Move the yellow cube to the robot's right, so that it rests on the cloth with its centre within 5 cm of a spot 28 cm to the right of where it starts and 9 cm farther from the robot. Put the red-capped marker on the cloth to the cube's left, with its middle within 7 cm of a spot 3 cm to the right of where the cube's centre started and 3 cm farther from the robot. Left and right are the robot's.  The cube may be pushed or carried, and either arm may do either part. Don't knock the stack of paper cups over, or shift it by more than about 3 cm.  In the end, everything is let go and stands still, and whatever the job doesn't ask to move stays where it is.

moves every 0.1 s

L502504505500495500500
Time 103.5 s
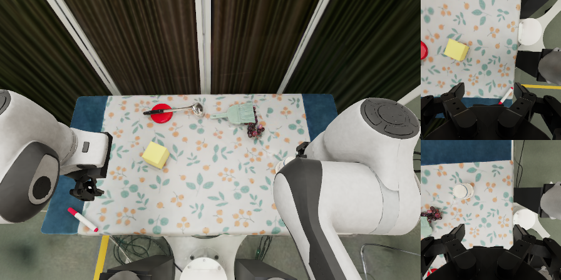C567 R557649284499600499495498400085e555562167 L432647287503600499503499400085e430562170

L504507510500491500500
L510522522500480501500
L515537531499472501500
L519556541498463501500
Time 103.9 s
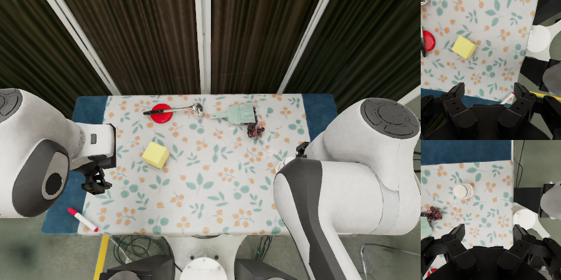C567 R557649284499600499495498400085e555562167 L434650293502600503522502402085e431560175

L521571545496459500500
L521579548496456499500
L521582549496456499500
L520578547496458499500
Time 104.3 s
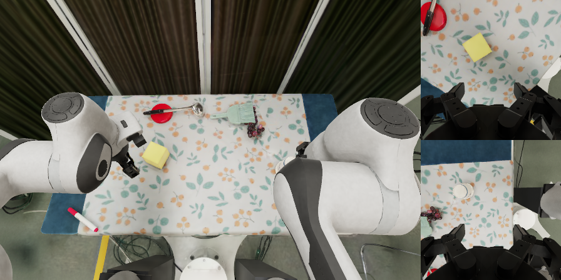C567 R557649284499600499495498400085e555562167 L440670306500600503561503421085e435555198

L520572547496460499500
L517564543496465499500
L514558539497470500500
L510548532497476500500
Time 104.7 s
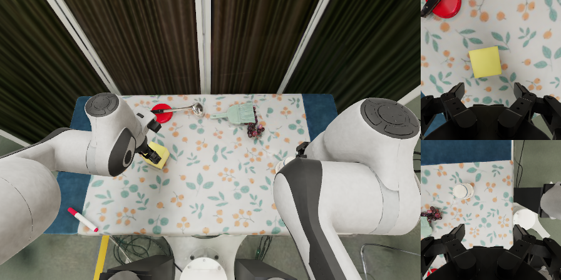C567 R557649284499600499495498400085e555562167 L445689317500600501585501447085e434556223

L508541526498481500500
L505531519498487500500
L503523513499491500500
L501515509499494501500
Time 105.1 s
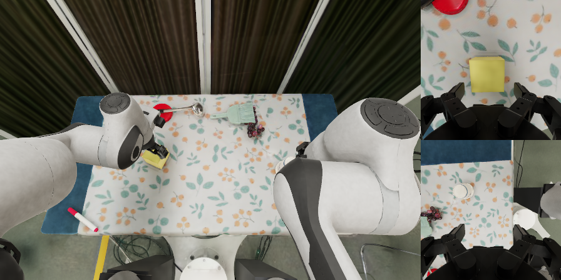C567 R557649284499600499495498400085e555562167 L447697322501600500591499459085e432559235

L500510506500496501500
L499507504
L499506503
L499506502
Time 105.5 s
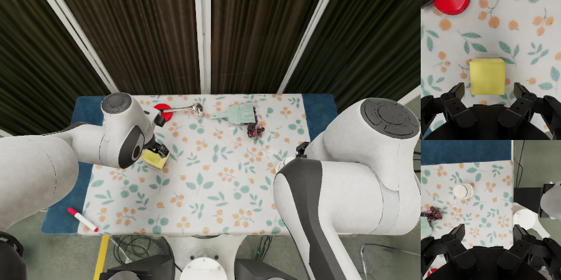C567 R557649284499600499495498400085e555562167 L447698323501600500592499460085e432559236

L499506502
L499506502
L499506502
L499505502
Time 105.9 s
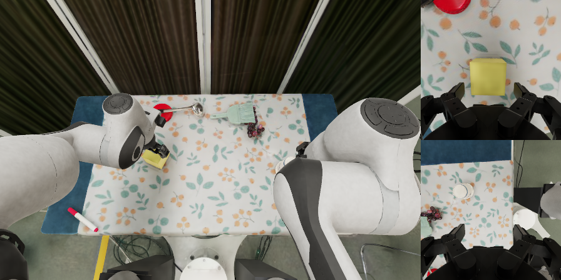C567 R557649284499600499495498400085e555562167 L447699323500600500592500461085e432560237

L499503502
hold
hold
hold
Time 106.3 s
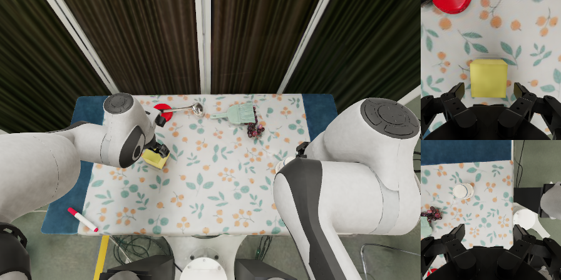C567 R557649284499600499495498400085e555562167 L447700324500600500592500461085e432560238

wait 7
L500502500
L500505501
L500513502500501500500
L501522504
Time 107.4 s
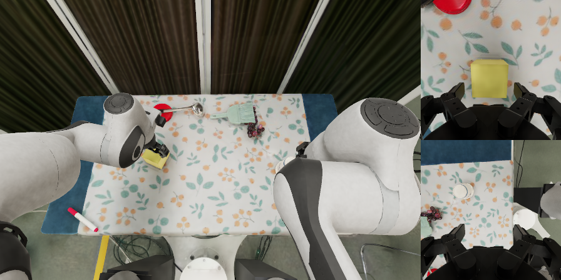C567 R557649284499600499495498400085e555562167 L446700324499600500592501461085e432561239

L502529504
L502533504499501499500
L503529504
L504524505
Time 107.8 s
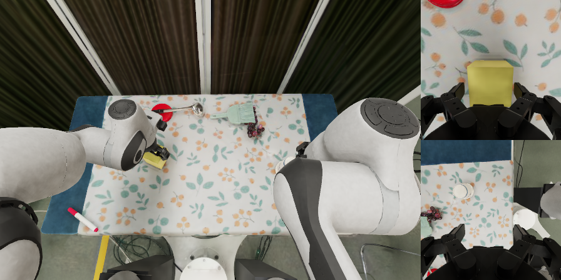C567 R557649284499600499495498400085e555562167 L446708324500600499592500460085e431563244

L504516505
L504510505
L504505504
L504503504
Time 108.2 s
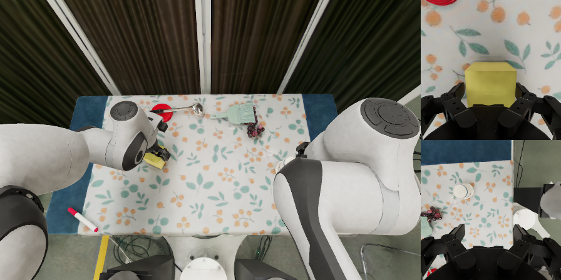C567 R557649284499600499495498400085e555562167 L446711324500600499591499459085e430565247

L504502503
L504502503
L503503503501500500460
L503503502501500500460
L502503502500500500460
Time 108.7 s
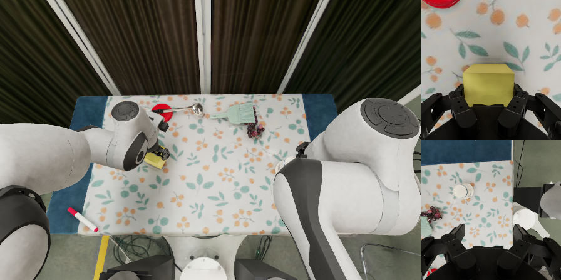C567 R557649284499600499495498400085e555562167 L447711325500600500591500459068e431565248

L501502501500500500460
L501502501500500500460
L500502500500500500460
L500502500500500500460
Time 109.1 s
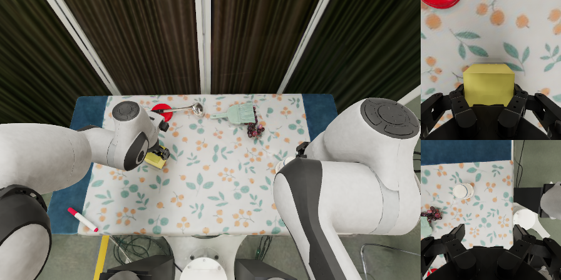C567 R557649284499600499495498400085e555562167 L447711325500600500591500459067e431565248

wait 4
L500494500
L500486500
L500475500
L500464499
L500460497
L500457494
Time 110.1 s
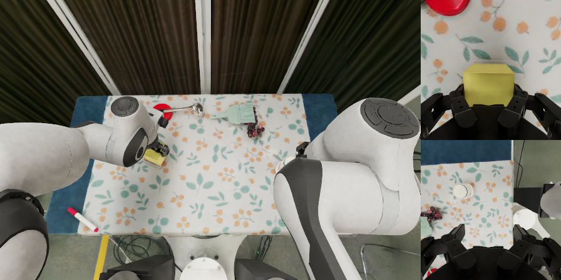C567 R557649284499600499495498400085e555562167 L447707327499600501592501460067e431564246

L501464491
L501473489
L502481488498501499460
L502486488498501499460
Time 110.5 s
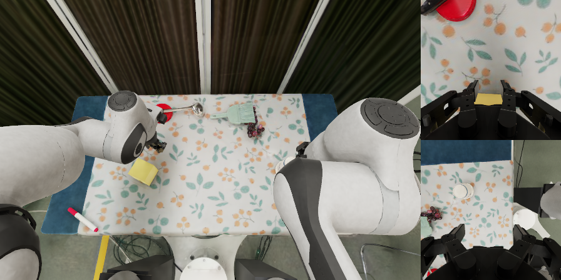C567 R557649284499600499495498400085e555562167 L447702328499600501592502461031e432562242

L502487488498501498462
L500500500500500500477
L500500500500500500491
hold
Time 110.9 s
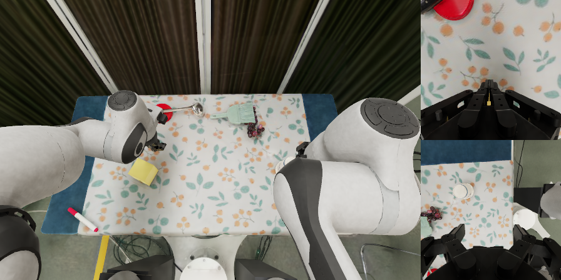C567 R557649284499600499495498400085e555562167 L447702327499600500592501461001e432562242

hold
L499499501500500500540
L499497501500500500540
L499494501500500500540
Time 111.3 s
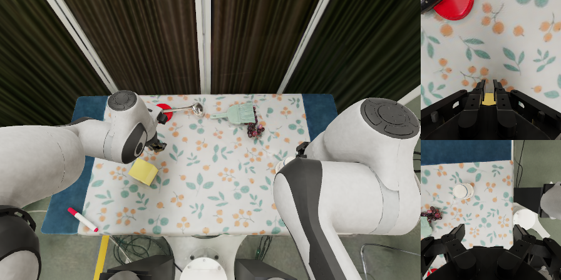C567 R557649284499600499495498400085e555562167 L447702327499600500592501461020e432562242

L499491501500500500540
L498489499500500500540
L497488497500500500540
L493488489500500500534
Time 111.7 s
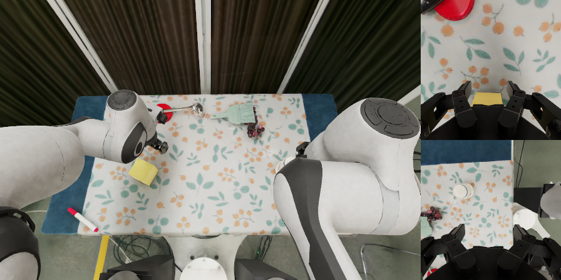C567 R557649284499600499495498400085e555562167 L447701327499600500592501461062e432562242

L489489481500500500523
L484490471500500500510
L481492463
L479492460
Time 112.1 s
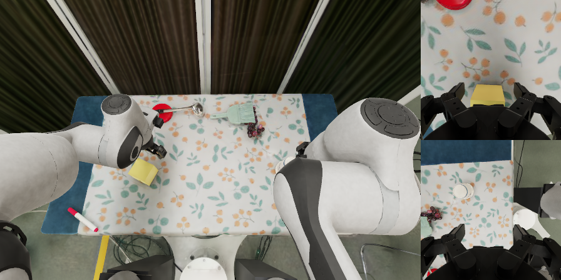C567 R557649284499600499495498400085e555562167 L444700321499600499592500461085e432560237

L479492460501501499500
L481492464
L482492468
L485493474
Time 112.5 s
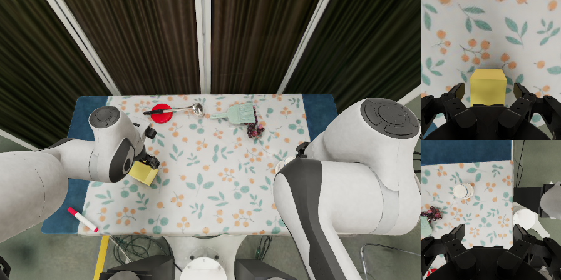C567 R557649284499600499495498400085e555562167 L439700312500600497592499460085e432557230

L487493479
L490494484
L491495489
L493495493
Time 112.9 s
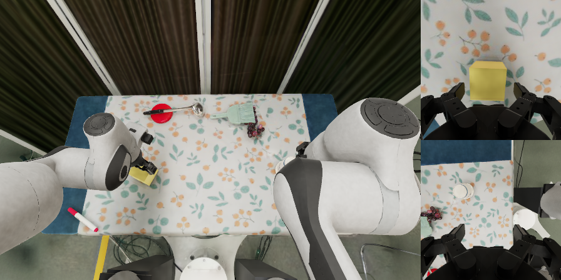C567 R557649284499600499495498400085e555562167 L438700308499600498592500460085e432556227

L494495495
L494495497
L494495497
L494495497
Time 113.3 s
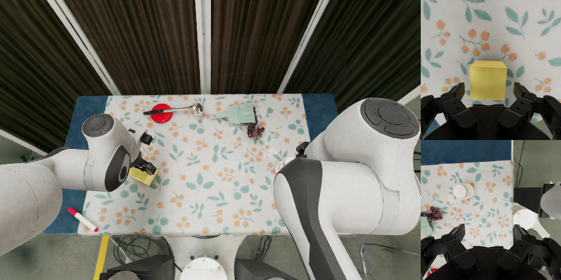C567 R557649284499600499495498400085e555562167 L437699308500600498592500460085e432556226

L495496497
L497497497
L499498498
hold
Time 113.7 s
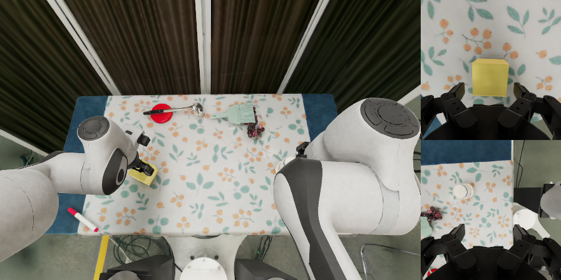C567 R557649284499600499495498400085e555562167 L436698307500600500592500460085e432556224

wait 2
L501501501
L501501501
L501501501
L501501501
L501501501
L501501501
L501501501
L501504502500501500500
L501506503
L501513504500502500500
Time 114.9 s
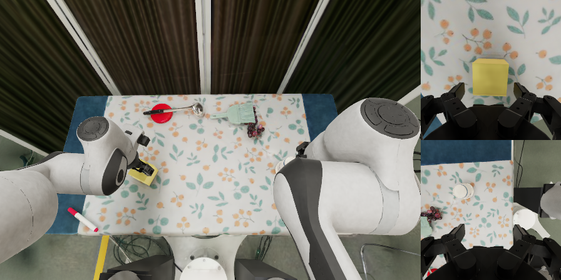C567 R557649284499600499495498400085e555562167 L436698307500600500591500460085e432556224

L501520504
L501527503499503500500
L500531503
L499531503
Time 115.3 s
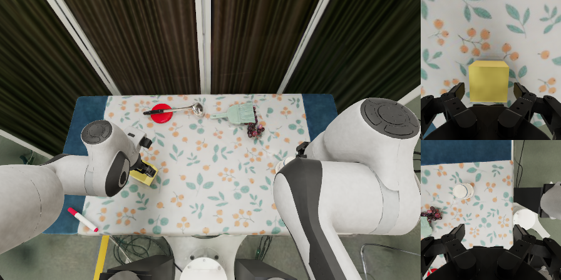C567 R557649284499600499495498400085e555562167 L437703307501600501591500458085e431557229

L498528504
L498523504
L498518505
L499512506
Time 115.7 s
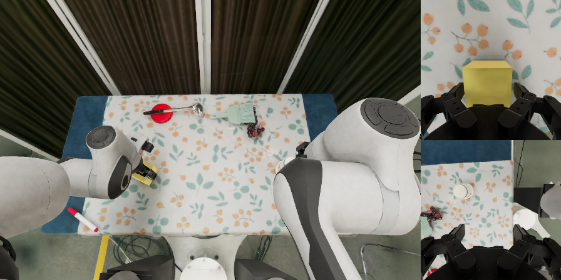C567 R557649284499600499495498400085e555562167 L436709306501600500590499456085e430559235

L499508507
L499505507
L499504507
L499504507
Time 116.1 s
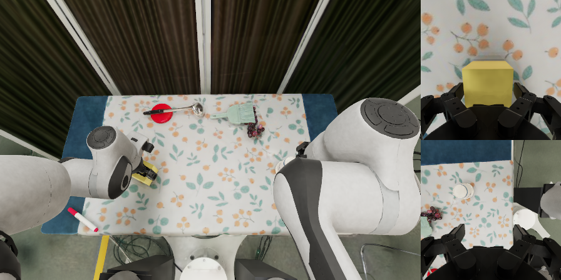C567 R557649284499600499495498400085e555562167 L436710306501600500590499456085e430559235

L499504507
L500504506500499501460
L501504504500499501460
L501503502500500500460
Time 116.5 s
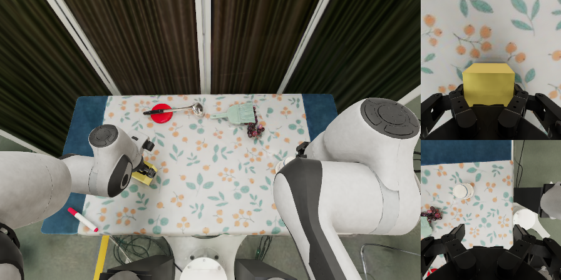C567 R557649284499600499495498400085e555562167 L436711308500600500590500457068e430560237

L501502500500500500460
L501501500500500500460
L501501500500500500460
L501501500500500500460
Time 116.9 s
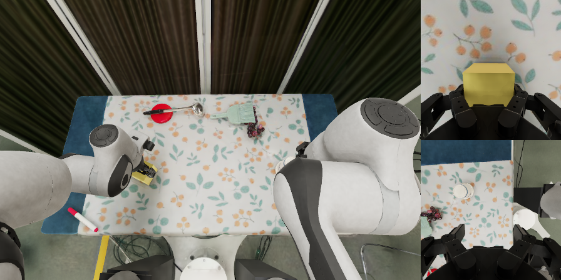C567 R557649284499600499495498400085e555562167 L436711308500600500590500457067e430560237

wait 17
L501497500
L501494500
L501486500
L501479499
L500474499
L500468497
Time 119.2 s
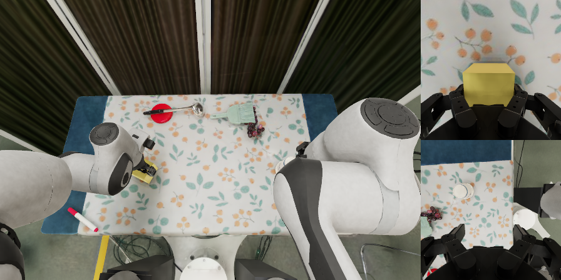C567 R557649284499600499495498400085e555562167 L436709309499600500590501457067e430560237

L499467495
L500468493
L500472492
L500477491
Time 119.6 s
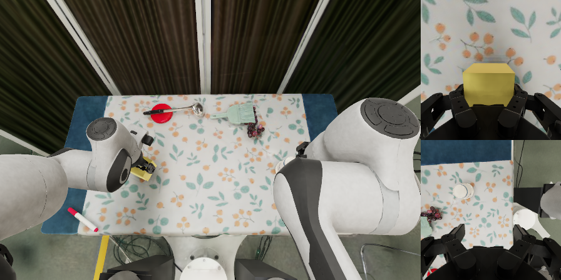C567 R557649284499600499495498400085e555562167 L436705310499600501591501458067e431558233

L500482490
L500485490
L500486489
L500486489
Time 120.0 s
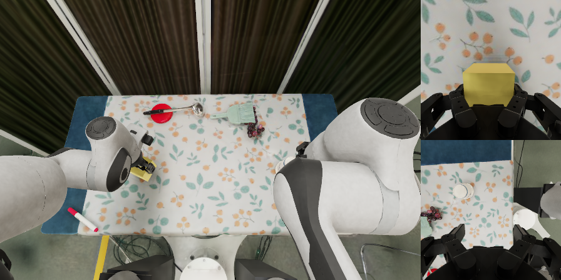C567 R557649284499600499495498400085e555562167 L437704310499600500591500458067e431558231

L499486491
L498487494
L497489497
L496493499
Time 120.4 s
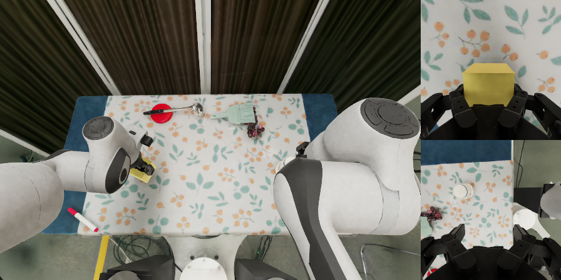C567 R557649284499600499495498400085e555562167 L437701308500600500590500457067e432556227

L497497500
L498501501
L500503501
L501503502
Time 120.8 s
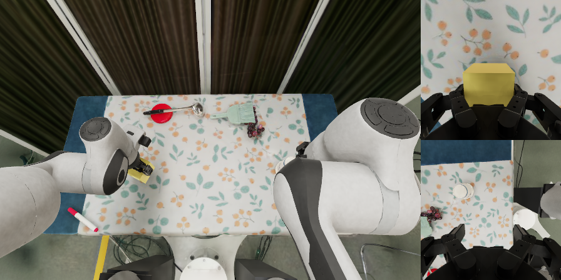C567 R557649284499600499495498400085e555562167 L436700307499600500590501457067e432556225

L501503502
L501503503
L501503503
L501503503
L501503503
L501503503
L501503503
L501502503
L501501504
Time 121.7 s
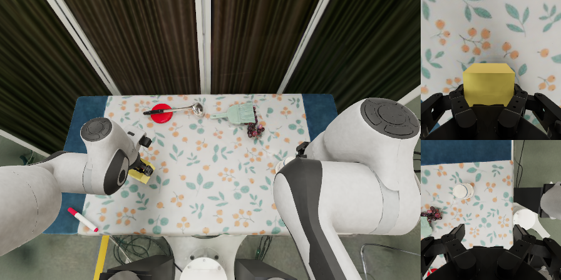C567 R557649284499600499495498400085e555562167 L436701307499600500590500457067e432556226

L505500506
L509499507
L522499512
L534500515
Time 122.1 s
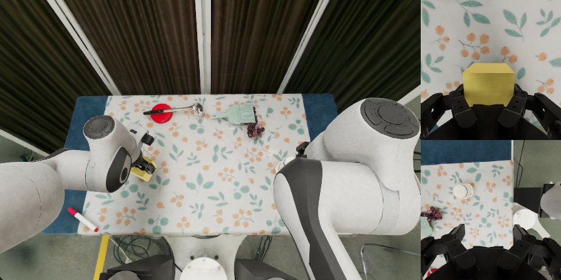C567 R557649284499600499495498400085e555562167 L439700310500600501590500456067e432557228

L548500520
L558501524
L561501526
L561502527
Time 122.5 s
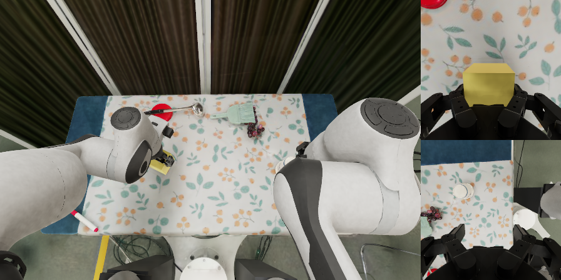C567 R557649284499600499495498400085e555562167 L456700317502600502590499457067e435559234

L559502528498499502490
L557502528498499502490
L556502529498499503490
L555501529498499503490
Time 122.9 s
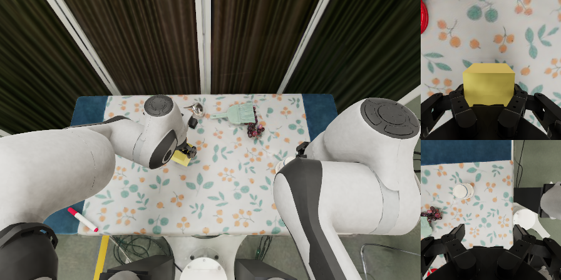C567 R557649284499600499495498400085e555562167 L475701325502600501590498457067e438563243

L556501529499500503490
L557501530499500503490
L554500529500499504490
L552500529500499504490
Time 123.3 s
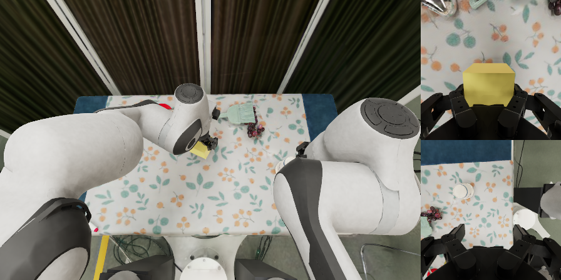C567 R557649284499600499495498400085e555562167 L493701332503600500590497457067e443569251

L545501527500499504490
L539502525500499504490
L531506523500499504490
L526509521501499505490
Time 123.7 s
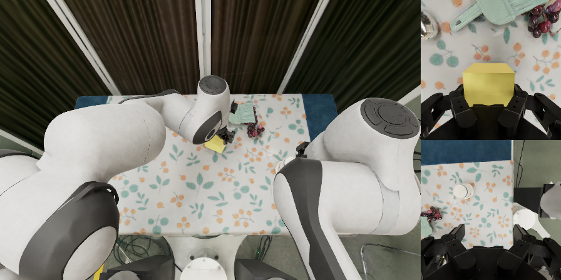C567 R557649284499600499495498400085e555562167 L507702338504600499590496457067e448575258

L520512518501499505490
L516513516501499505490
L512511513501500505490
L508509512502500505490
